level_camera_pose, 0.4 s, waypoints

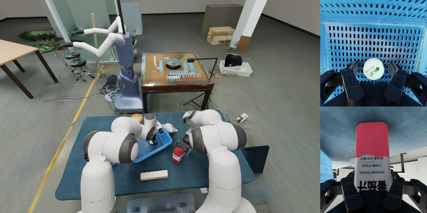R 127 969 449, -61 44 -66, 73 -1 -68, 56. L -67 1040 597, 2 100 0, 52 -1 -85, 60. Camera 1063, 0 72 70, 100 0 0
R532742362439544434573499432056 L483760399502600500552499415060

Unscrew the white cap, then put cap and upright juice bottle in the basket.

R532731362439544434573499432016 L478738396501600499553499415060
